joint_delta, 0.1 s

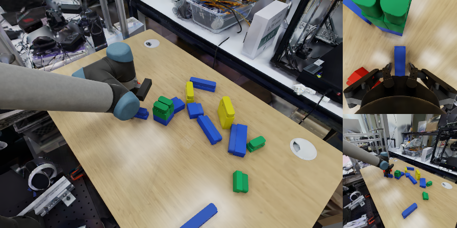R joints -171 -68 112 -133 -90 60, 513 220 25, 0 0 -100, -77 -63 0, 52. Camera 349 -300 671, 35 51 -79, 82 -57 0

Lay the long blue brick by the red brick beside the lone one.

R501502500499500502501
